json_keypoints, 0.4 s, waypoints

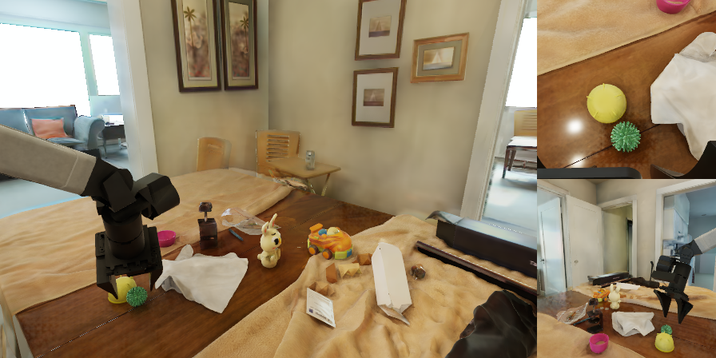R 265 90 60, 14 50 -85, 96 -29 -1, 58. Camera 126 -466 437, 63 72 -29, 76 -65 0
{"arm": {"points": [247.6, 30.1, 162.7, 227.7, 101.3, 60.5, 302.0, 79.1, 60.0]}}

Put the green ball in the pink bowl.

{"arm": {"points": [257.0, 56.7, 123.3, 238.8, 128.2, 21.1, 312.9, 105.7, 21.5]}}
